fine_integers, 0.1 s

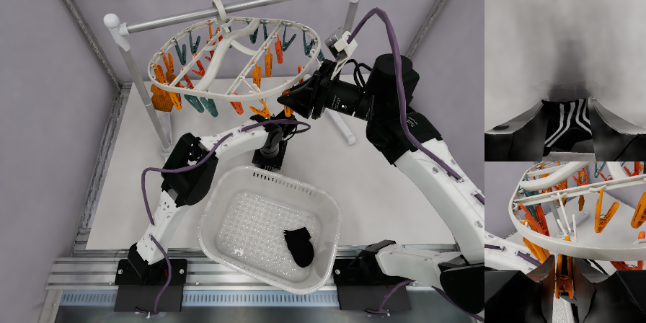R 305 -65 403, 49 87 -5, 84 -49 -24, 15. L 339 -36 22, 27 -7 -96, -30 -95 -1, 41. Camera -113 10 856, 49 4 -87, 0 -100 -4
30515,-6459,40304,-16748,-7204,-13762,1514,33876,-3628,2206,30435,-4728,4307,4118

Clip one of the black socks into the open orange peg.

30511,-6454,40300,-16745,-7207,-13736,0,33952,-3686,2224,30437,-4728,4305,3149
